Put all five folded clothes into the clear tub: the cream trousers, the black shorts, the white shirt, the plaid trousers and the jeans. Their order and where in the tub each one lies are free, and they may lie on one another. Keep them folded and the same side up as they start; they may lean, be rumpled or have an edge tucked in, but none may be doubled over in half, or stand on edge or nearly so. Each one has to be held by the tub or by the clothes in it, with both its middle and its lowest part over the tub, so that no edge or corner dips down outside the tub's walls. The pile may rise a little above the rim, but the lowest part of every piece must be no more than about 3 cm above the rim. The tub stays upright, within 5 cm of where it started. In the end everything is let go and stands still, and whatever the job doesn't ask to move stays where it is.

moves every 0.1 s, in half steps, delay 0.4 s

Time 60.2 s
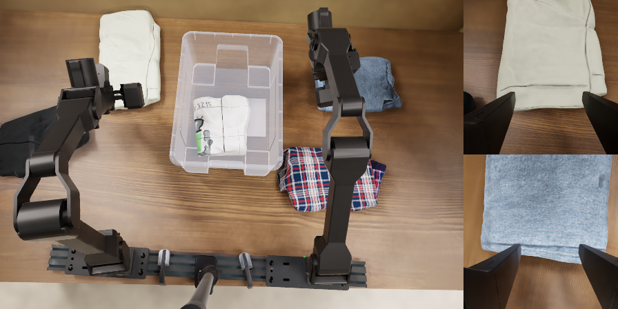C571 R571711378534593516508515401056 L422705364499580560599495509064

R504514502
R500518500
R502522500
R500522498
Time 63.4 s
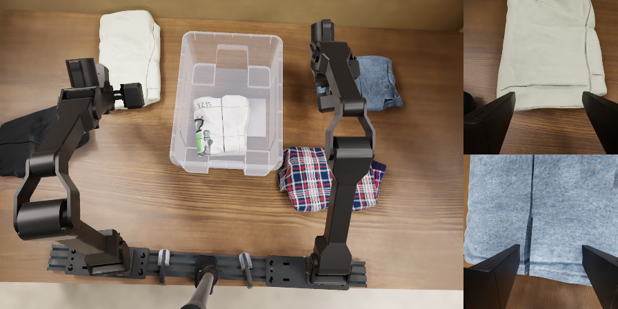C571 R574720380535591521508519402056 L422705364499580560599495509064

R499528490492500503500
R499526492492500503500
R499526492494500502500
R499528492
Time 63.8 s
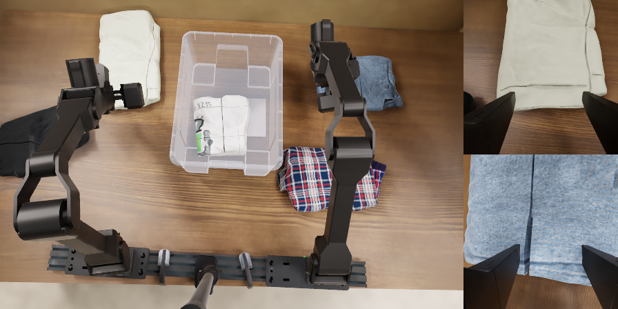C571 R574720380535591521508519402056 L422705364499580560599495509064

R499534490494500500500
R497530492
R499532490492500503500
R499530492494502502494
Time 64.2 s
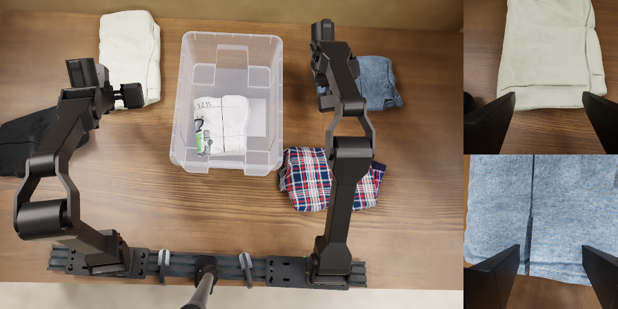C571 R574720380535591521508519402056 L422705364499580560599495509064

R499530490494500502494
R497538486492502505487
R495536488492502503487
R491530487492500505487
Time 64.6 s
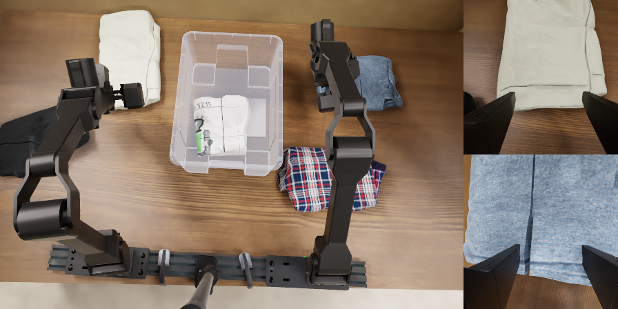C571 R574720380535591521509519402054 L422705364499580560599495509064

R493530488492500505487
R489536487493502509487
R493530486492502505487
R485530483492500507489
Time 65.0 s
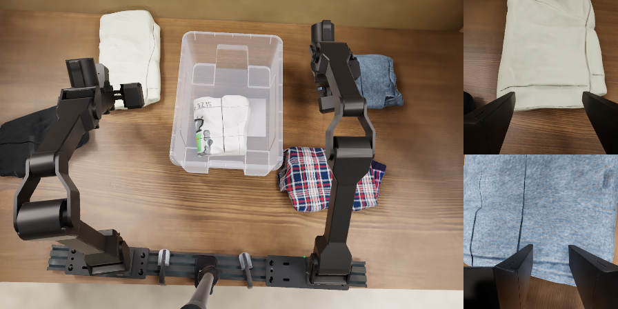C571 R575720379537591520509518402033 L422705364499580560599495509064

R493524484492500505489
R495526486492500503491
R493524488492500503494
R493526486492500503495
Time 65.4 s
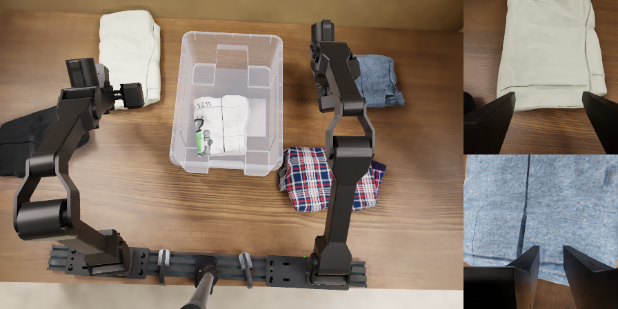C571 R575720380536591521508519402018 L422705364499580560599495509064

R495514486492498505490
R499502486492498505490
R499496488492498507490
R501490490492498507490
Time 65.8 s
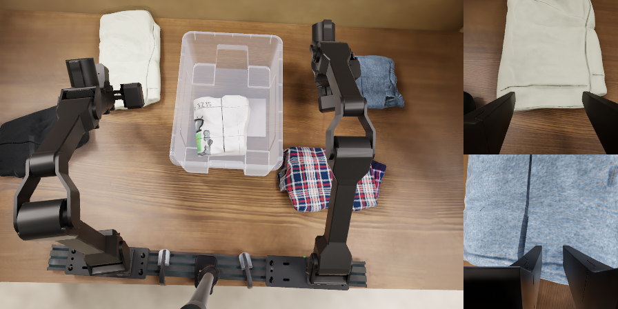C571 R575720380536591521507520402015 L422705364499580560599495509064

R502482494496498506490
R502476498
R508474497500498502493
R508468499500494500495
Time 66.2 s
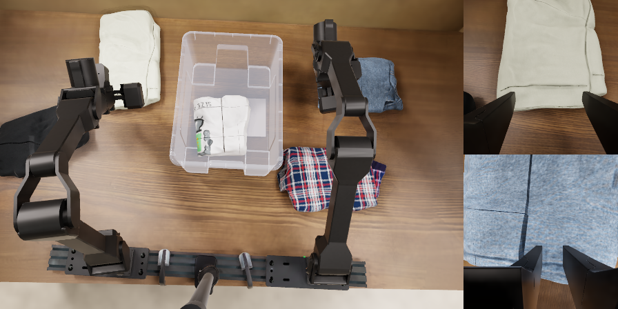C571 R574720378532593518507516402014 L422705364499580560599495509064

R506470500500490500495
R508468501500490500490
R508468501500492500490
R508468499502492500490
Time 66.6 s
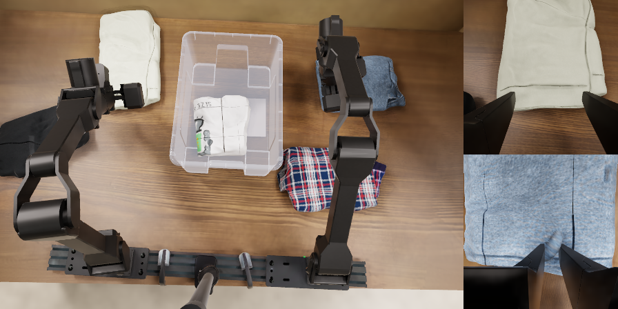C571 R575716377529594516508514401010 L422705364499580560599495509064

R508470499502492500490
R508472499500490500491
R508470499502488498491
R508470497502488498491
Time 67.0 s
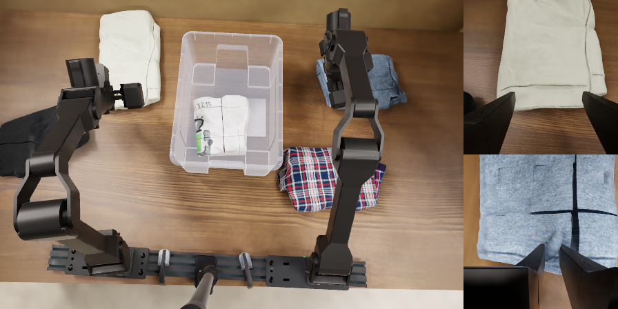C571 R577711377528594517514514402010 L422705364499580560599495509064

R508472499502488498491
R510468499502486496491
R510468499502486496491
R506476500500490498491
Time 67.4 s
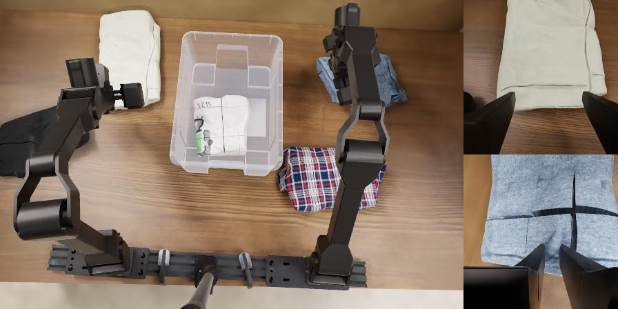C571 R579705377527594520522515404010 L422705364499580560599495509064

R502474498502490498491
R500470496502488498491
R498470496502486498491
R500466498502486498491
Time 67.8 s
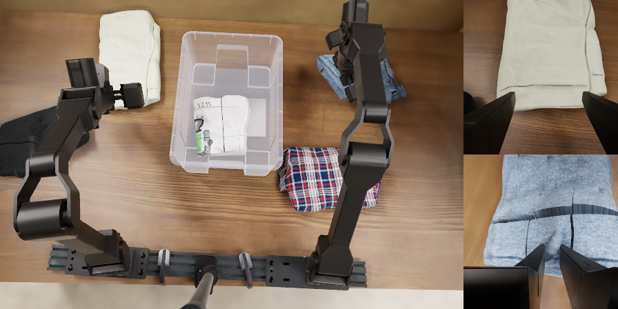C571 R581700377527594523530515406010 L422705364499580560599495509064

R500468496502486498491
R498468496502486498491
R496468494502488496491
R492470495502488496491
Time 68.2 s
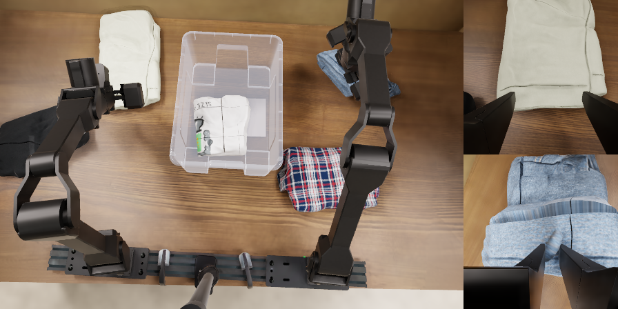C571 R581694377526593526539515409010 L422705364499580560599495509064

R488468495502488498491
R490468495502486498491
R490468495502486498491
R492468495504486498491
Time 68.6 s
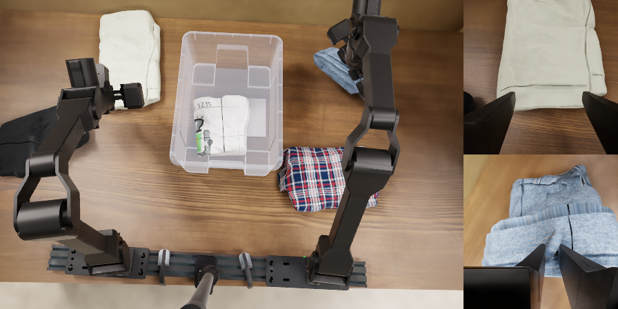C571 R581689376525592529546515412009 L422705364499580560599495509064

R492478497502492498491
R492478495502492498491
R491474493502490498492
R491472491502488498492
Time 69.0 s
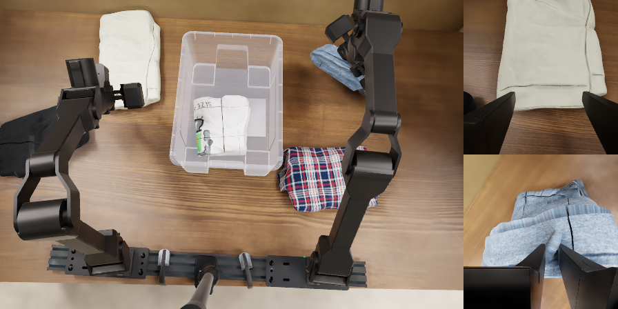C571 R579683375523592532554515417009 L422705364499580560599495509064

R489470493504486498492
R489470493504488498492
R491470493502488496492
R491472493502490496492
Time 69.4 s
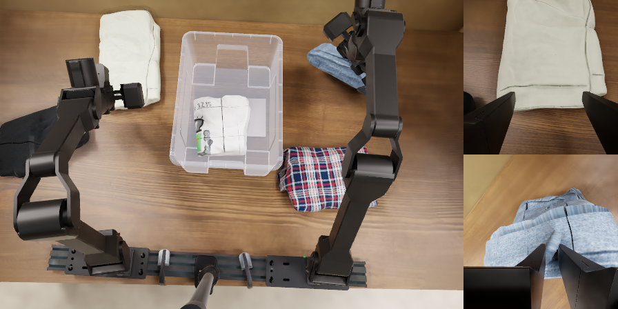C571 R577679374522591535559516421009 L422705364499580560599495509064

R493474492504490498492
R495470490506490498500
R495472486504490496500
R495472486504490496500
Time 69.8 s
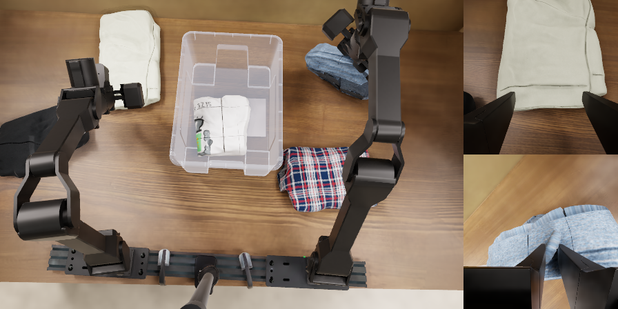C571 R576672373521590538567515427001 L422705364499580560599495509064

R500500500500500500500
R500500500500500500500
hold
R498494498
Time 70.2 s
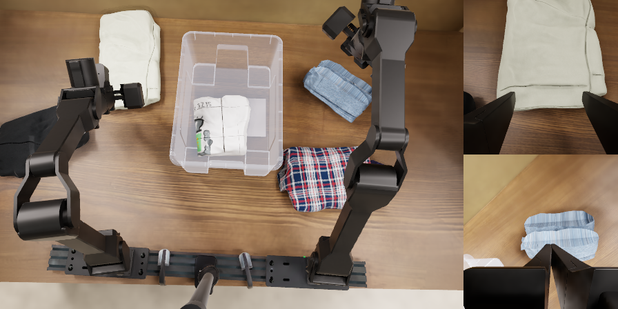C571 R575667371520588542571517432000 L422705364499580560599495509064

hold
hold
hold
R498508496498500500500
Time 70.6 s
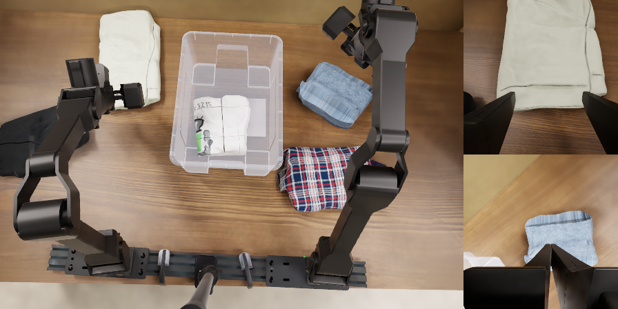C571 R575667371520588543572516432000 L422705364499580560599495509064

R491536485488496503500
R484572467476494506500
R476598447468492508500
R471610432462492509500
R473608424462492509500
R475596422466492506500
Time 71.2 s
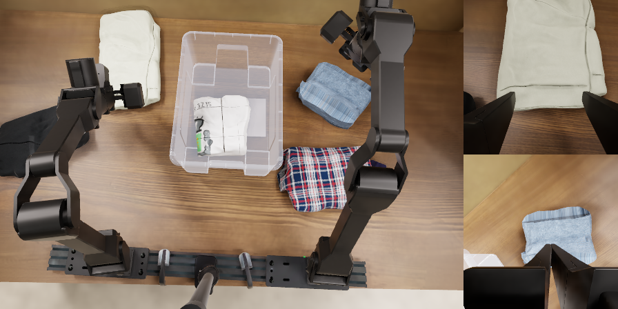C571 R574671368519590538572514432000 L422705364499580560599495509064

R479574431472494506500
R487548455482496505500
R495520480492498503500
R498504494
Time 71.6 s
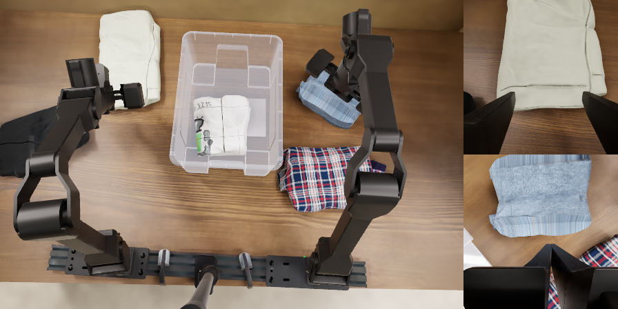C571 R568692354512598516576502435000 L422705364499580560599495509064

hold
hold
hold
hold
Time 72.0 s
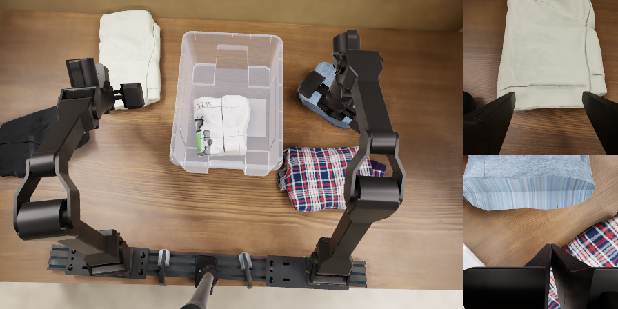C571 R566700347509599506577497437000 L422705364499580560599495509064

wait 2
R507508508500500500540
R509514517500500500540
R511520519500500500540
R511520521500498500526
R511518519500498500508
R511518517
R509520517
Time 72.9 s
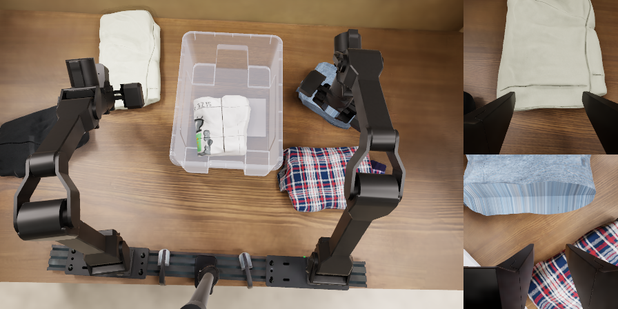C571 R567701348509599506577497436039 L422705364499580560599495509064

R509518519
R509520521
R509518519
R507522512
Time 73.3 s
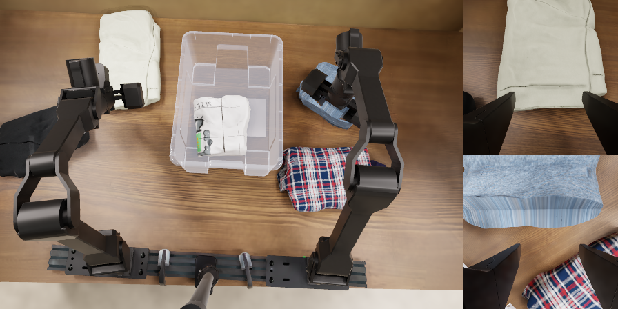C571 R569705352509599506578497437056 L422705364499580560599495509064

R507526508
R504530506
R504532506
R502526504
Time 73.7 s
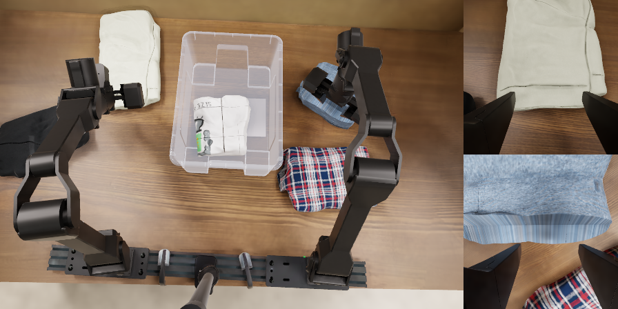C571 R571709355509599506578497437056 L422705364499580560599495509064

R504522504
R504522506
R511516513
R515508519
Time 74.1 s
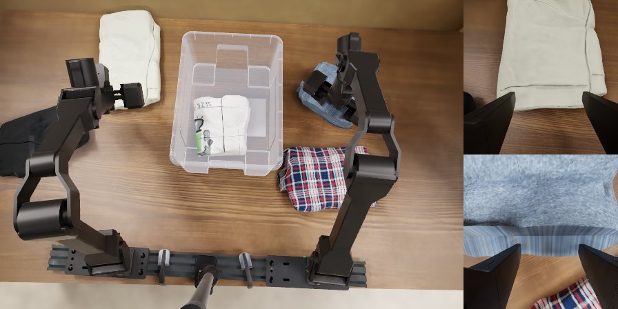C571 R572715357509599506578497437056 L422705364499580560599495509064

R517506521
R515508517
R511510509
R509512507
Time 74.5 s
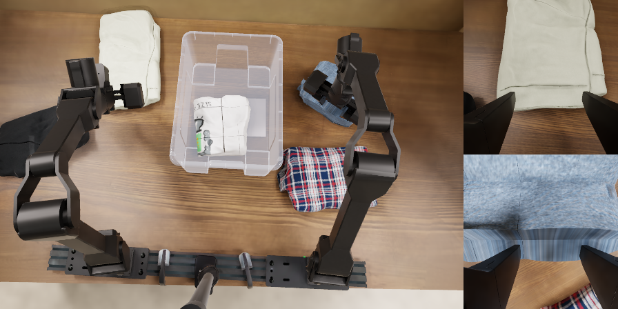C571 R574716359509599507578497437056 L422705364499580560599495509064

R509514509
R511516511
R511518509
R511518507
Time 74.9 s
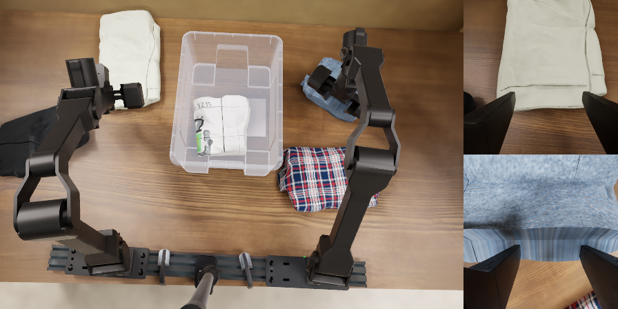C571 R576716362509599507578497437056 L422705364499580560599495509064

R506518506
R506520504
R506520502
R504522502
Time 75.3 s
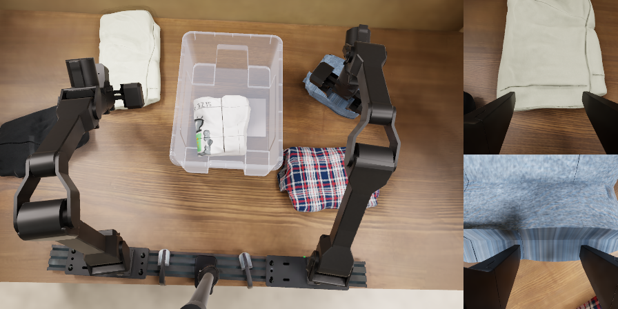C571 R578716365509599508578498437056 L422705364499580560599495509064

R504524502
R504524500
R506528500
R506528500
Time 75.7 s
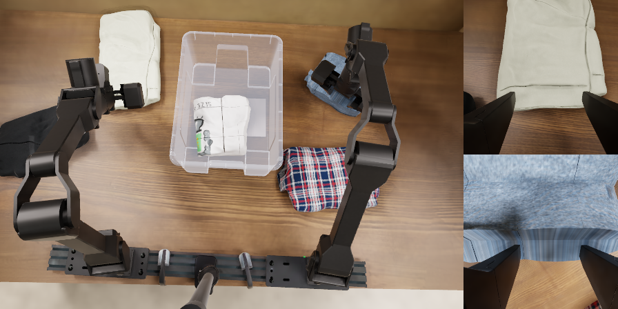C571 R579716366509599508578498437056 L422705364499580560599495509064

R504528500
R504528498
R506530498
R506530500
